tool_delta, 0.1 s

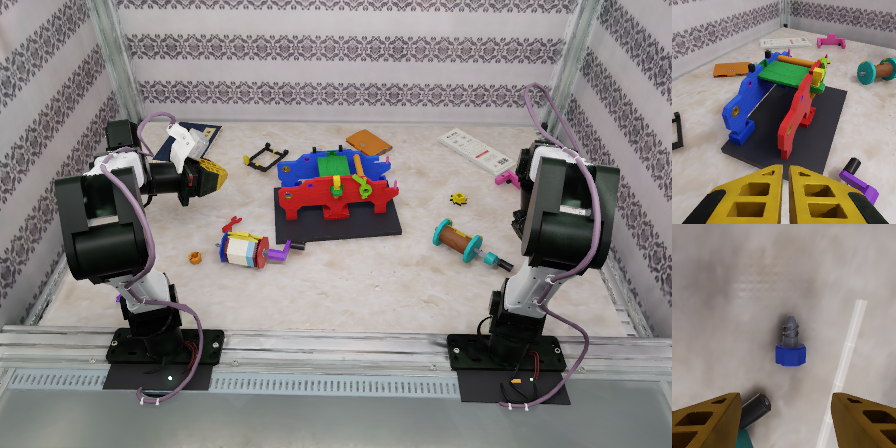R 390 752 712, 25 97 6, 17 1 -99, 47. L -221 631 806, 83 29 47, 49 0 -87, 0. Camera 820, 0 69 73, 100 0 0

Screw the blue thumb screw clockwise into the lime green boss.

R503495508502502498499 L500500500500500500500
